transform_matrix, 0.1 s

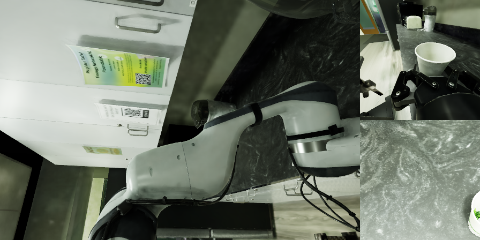R 467 -59 45, 47 81 -34, 87 -50 0, 88. Camera 142 -604 549, 53 84 -14, -1 -17 -99
matrix: 0.168 0.867 0.469 0.467 0.301 -0.498 0.813 -0.059 0.939 0.004 -0.345 0.045; gripper: 0.088

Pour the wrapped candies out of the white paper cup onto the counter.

matrix: 0.175 0.867 0.466 0.468 0.296 -0.498 0.815 -0.059 0.939 -0.004 -0.344 0.046; gripper: 0.074
